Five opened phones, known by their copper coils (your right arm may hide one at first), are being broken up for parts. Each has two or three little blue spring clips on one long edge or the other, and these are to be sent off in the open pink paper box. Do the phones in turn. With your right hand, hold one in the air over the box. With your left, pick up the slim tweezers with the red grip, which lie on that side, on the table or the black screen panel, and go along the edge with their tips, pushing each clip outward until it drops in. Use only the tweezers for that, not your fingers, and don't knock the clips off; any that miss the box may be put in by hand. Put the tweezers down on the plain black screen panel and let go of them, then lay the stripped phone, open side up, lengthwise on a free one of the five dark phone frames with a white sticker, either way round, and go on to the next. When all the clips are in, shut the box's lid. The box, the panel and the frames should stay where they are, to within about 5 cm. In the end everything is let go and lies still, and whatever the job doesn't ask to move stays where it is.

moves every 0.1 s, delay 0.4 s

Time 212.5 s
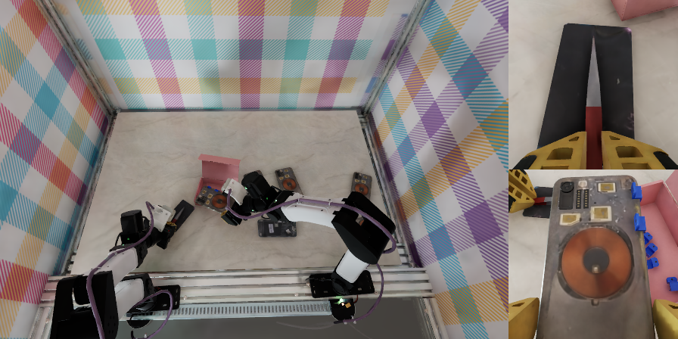C559 R478721347429567522539510592072 L428741337532571562589499455009

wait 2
R501504500 L500494500502500499492
R501506500 L500489500504500499492
R500508500 L498477499507503500492
R499509500 L496469499509506501492
R498509501 L490464497504513505492
R498510502 L487460499499518509492
R497509502 L491458503495522512492
R496508502 L500462501493525513492
R496507502 L508472498490526513492
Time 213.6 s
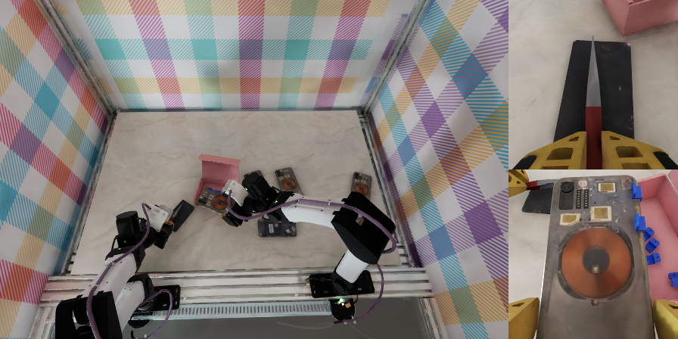C559 R479722346430568522539510592072 L425734337532567567588505454009

R496507503 L510475498489525513492
R497508503 L512475500490524514492
R497508502 L509475502490522516492
R499508501 L508475503490522516492
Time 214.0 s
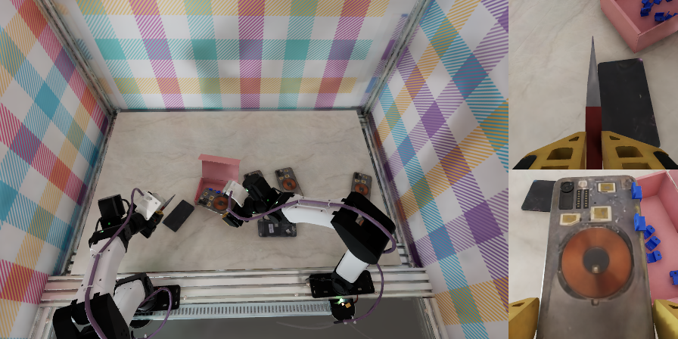C559 R479722346430568522539510592072 L421720342533573560577515439009

R500505500 L507476503490521516492
L508476504491521516492
L510476503491521516492
L514476504492522517492
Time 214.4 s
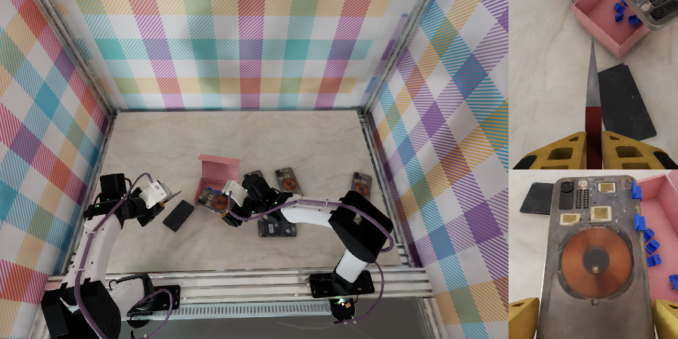C559 R479723347429567522539510592072 L425712346535580548561520423009

L516476505492521517492
L519490501493520515492
L519503497493516513492
L516512494493513512492
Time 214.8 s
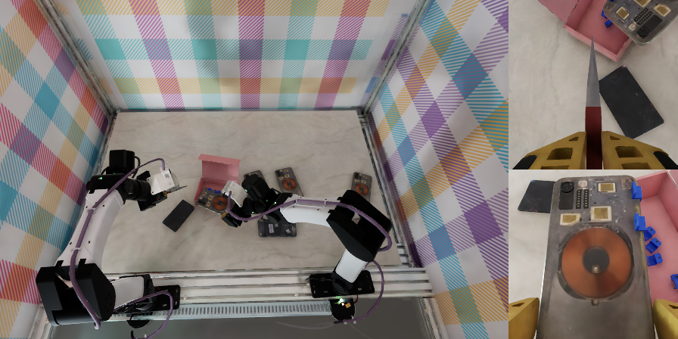C559 R478724347429567522539510592072 L429702352530588536537524410009

L511510495494510510492
L505508499497506507492
L502506500498504505492
L502506500499503503492
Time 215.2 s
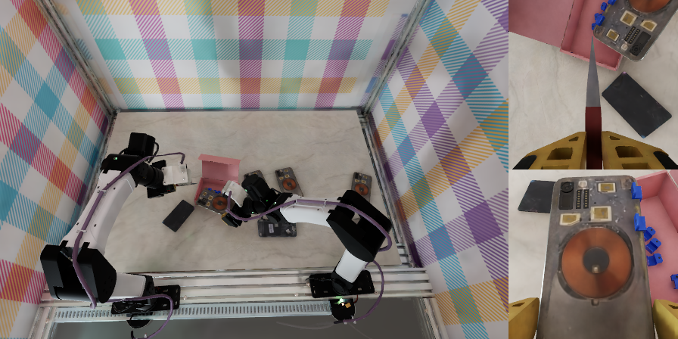C559 R478724347429567522539510592072 L437700355526592529518525405009

L502509499498503503492
L503510499498502502492
L503512500498502502492
L503513500498502502492
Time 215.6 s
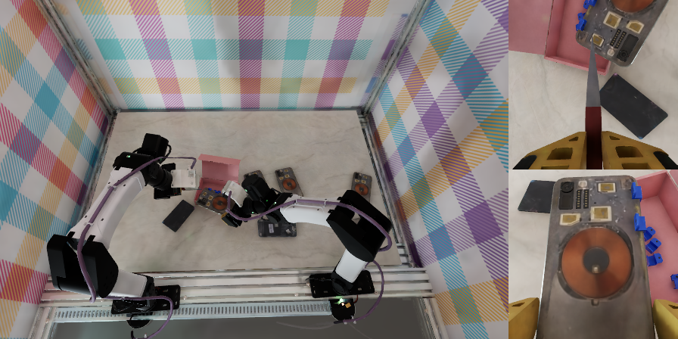C559 R478724347429567522539510592072 L440703354522595524510522403009

L502511500
L500508500
L499505500
L499504500
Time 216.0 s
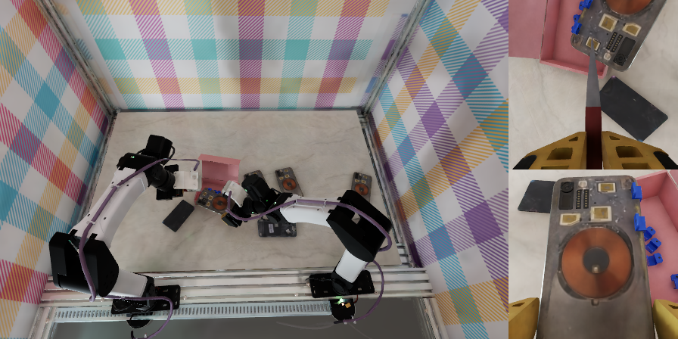C559 R478724347429567522539510592072 L442705354521595523508522403009

L499504500
L499504499
L499503499
L499502499
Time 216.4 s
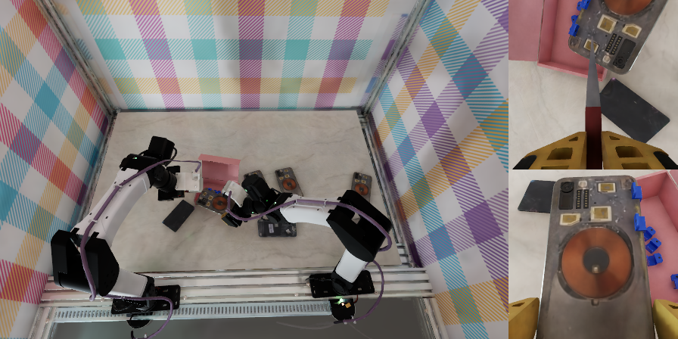C559 R478724347429567522539510592072 L442706354521595523507522403009

hold
hold
hold
L501505501
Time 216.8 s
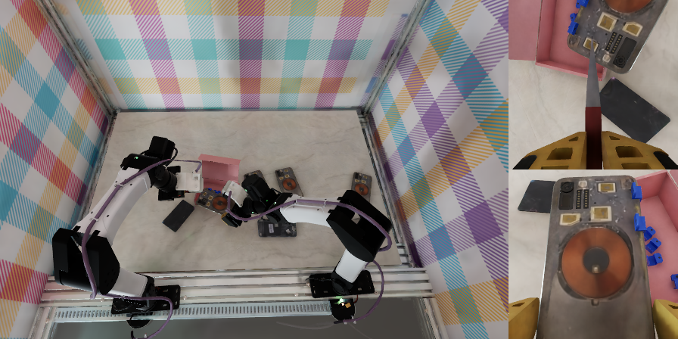C559 R478724347429567522539510592072 L442707354520595522507521403009

L503510504
L503510504
L504510506
L503507508
L504506509
L504506509
L504505509501500500492
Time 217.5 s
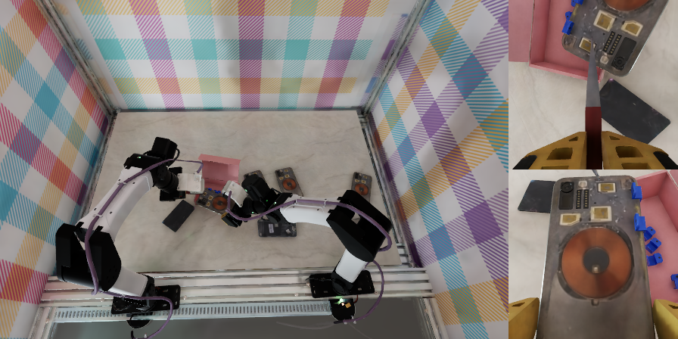C559 R478724347429567522539510592072 L442710354520596520507519402009

L504505510
L503503509
L502500508
R498497500 L501497507
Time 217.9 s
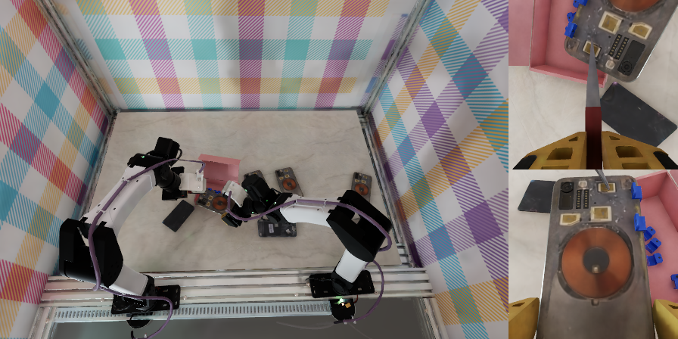C559 R478724347429567522539510592072 L443712356520596520506519402009

R498497501 L501496506
R498497501 L501496506
R499497501 L501496506
R498497501 L501496506
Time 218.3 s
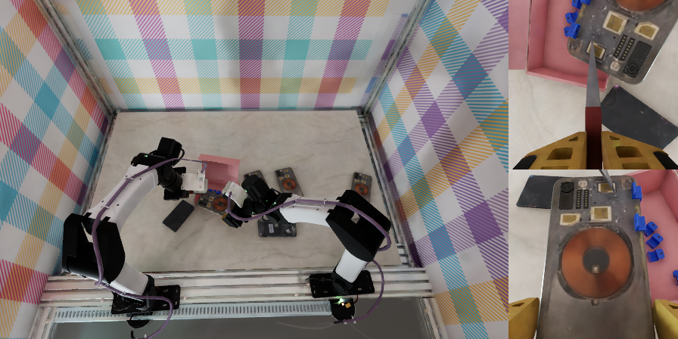C559 R479725347430568522539510592072 L444714357520596519505518402009

R498497501 L501496505
R499497501 L501496504
R499497501 L501497503
R499497501 L501498502
R499498501
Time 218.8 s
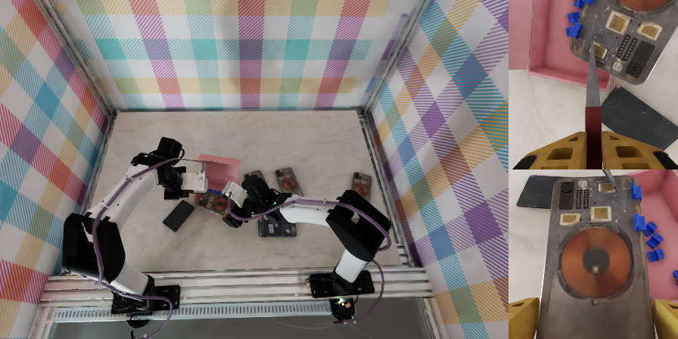C559 R479725347430568522539510592072 L444714357520596520505519402009

hold
hold
hold
L501502501
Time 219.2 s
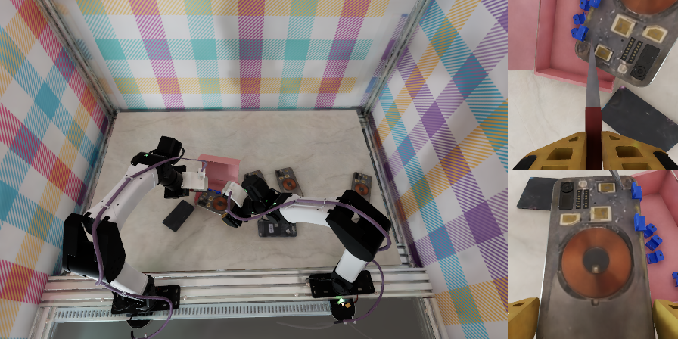C559 R479725347430568522539510592072 L444713358520596521506520402009

L502504503
L503505506
L504504508
L504503510
L504502510
L504502511
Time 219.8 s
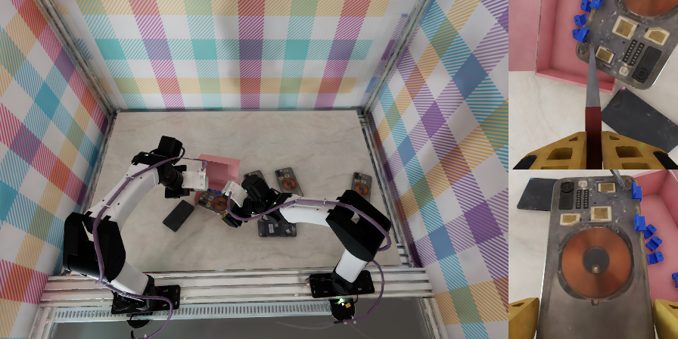C559 R479725347430568522539510592072 L444714359520596521506520402009

L504501510
L504500509
L504500508
L503500507
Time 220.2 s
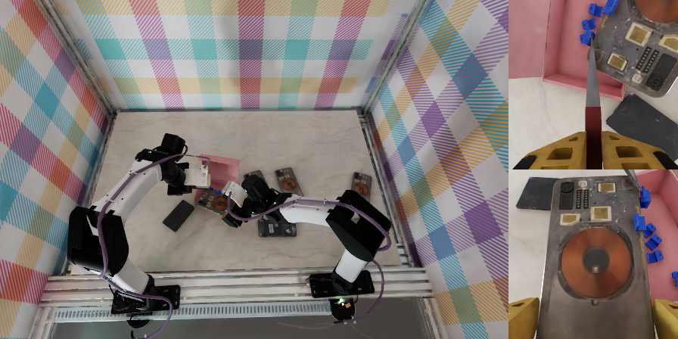C559 R479725347430568522539510592072 L446715363520596521506520402009

L503501506
L502501504
hold
L500502499
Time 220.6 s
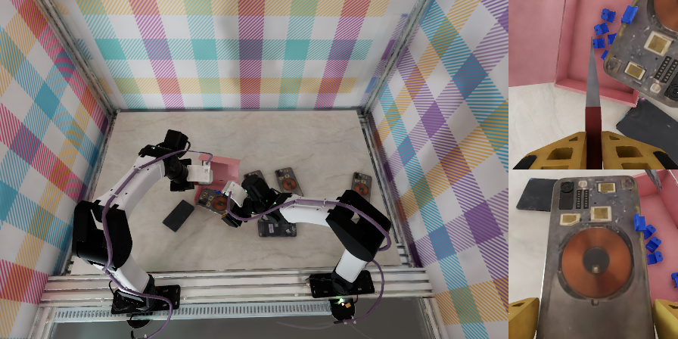C559 R479725347430568522539510592072 L447714366520596522506521402009

L499502498
L499502498
L499501498
L499501498
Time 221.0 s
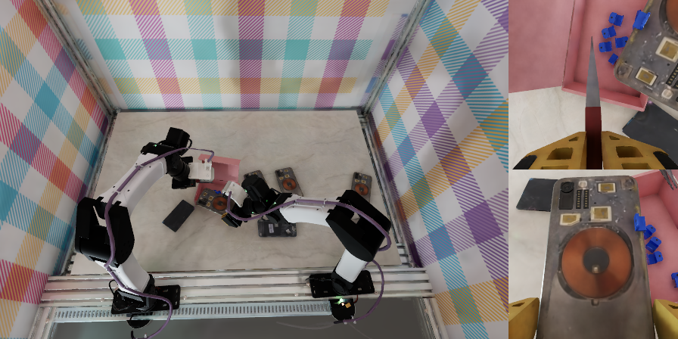C559 R479725347430568522539510592072 L448714368520595522506521402009

L499501498
hold
L498490499
L498480500
L498477489
L497480475
L497488459
L499488450
L499491459
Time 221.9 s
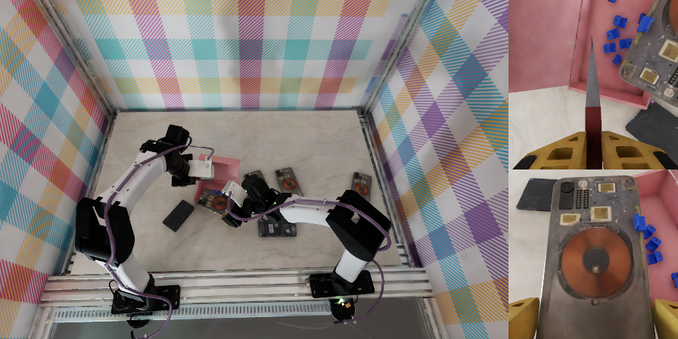C559 R479725347430568522539510592072 L448711369520595523506523403009

L499498467
L499506472
L500514479
L501513489
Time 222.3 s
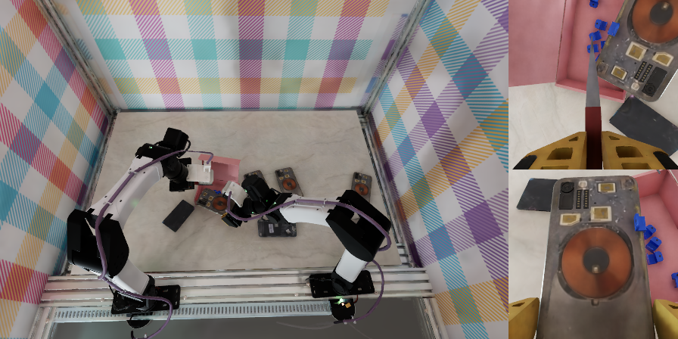C559 R479725347430568522539510592072 L449706359520595522505522402009

L501507500503500498492
L502506505504500498492
L502506506503500498492
L503508505
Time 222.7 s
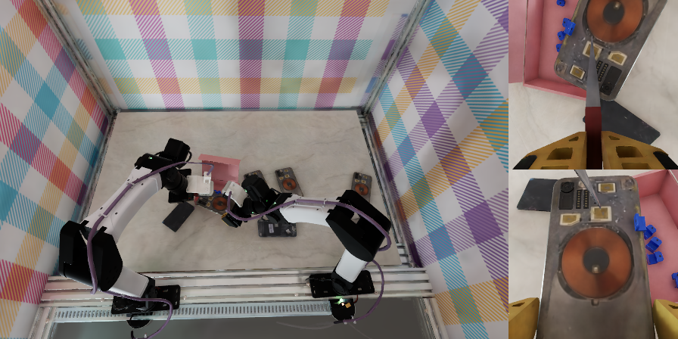C559 R479725347430568522539510592072 L449710352519597518505517402009

L502509503
L502510503
L502511503
L503511504
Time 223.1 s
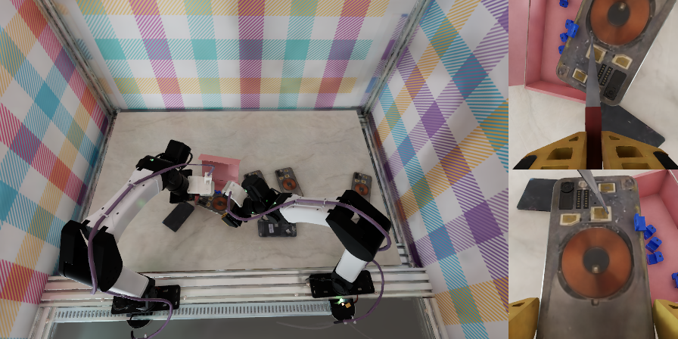C559 R479725347430568522539510592072 L450711353520596520505520402009

L503510504
L502507502
L502505501
L502503500
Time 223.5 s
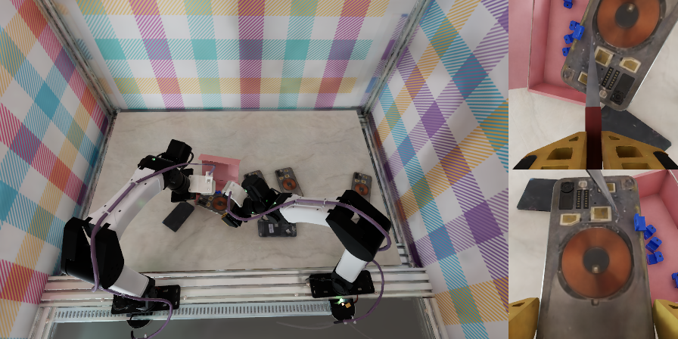C559 R479725347430568522539510592072 L450713355520596520505520402009

L501503500
L501504499
L501504499
L501504499
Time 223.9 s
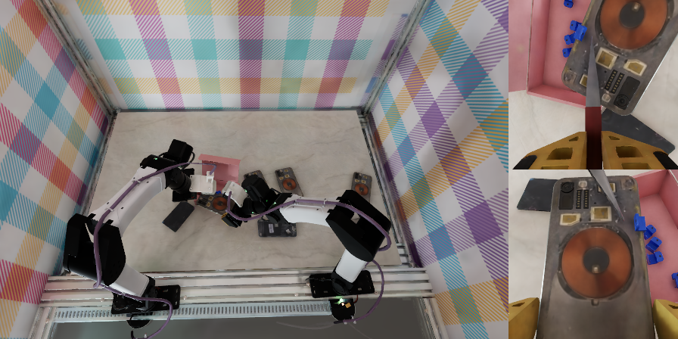C559 R479725347430568522539510592072 L450714356520596520505520402009

L501503498
L501501498
L501501497
L500501497
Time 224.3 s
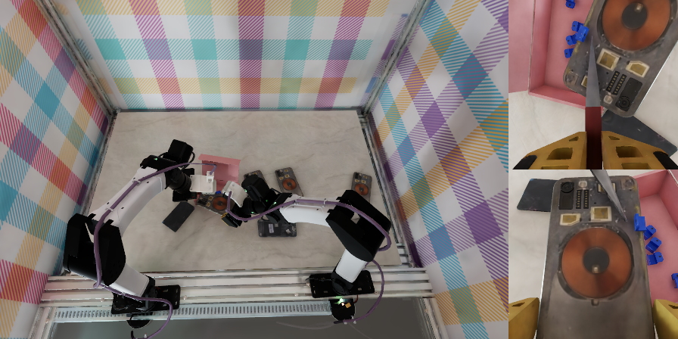C559 R479725347430568522539510592072 L451714356520596521506520402009

L500500498
L500499498
L500499498
R499498501 L500499498
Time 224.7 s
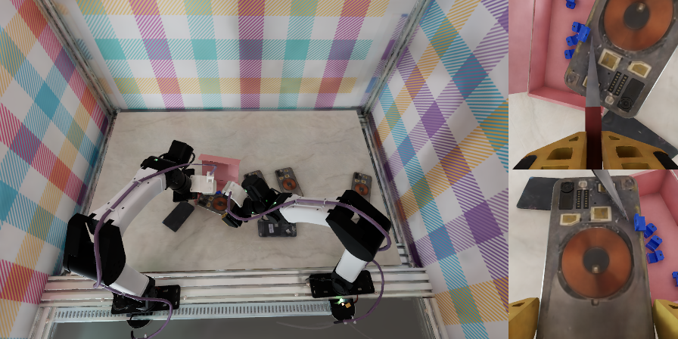C559 R479725347430568522539510592072 L451715356520596521506520402009

L500499498
R499498501
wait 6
L501500502
L503501505
L504502507
L505503509
L506503513
L507503516
L505503514
L504503514
L504503514
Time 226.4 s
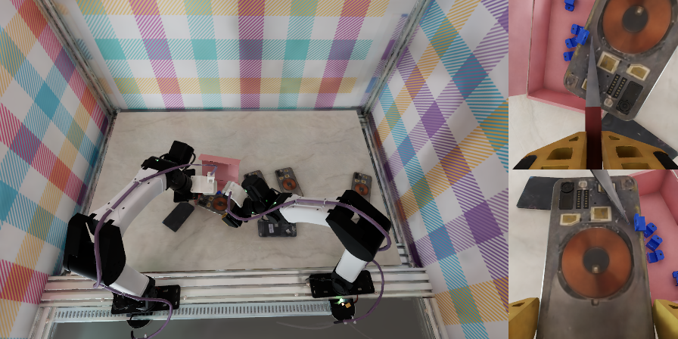C559 R479725347430568522539510592072 L452715356521596521506520402009

L504503515
L504503516
L504502515
R501502499 L504502515
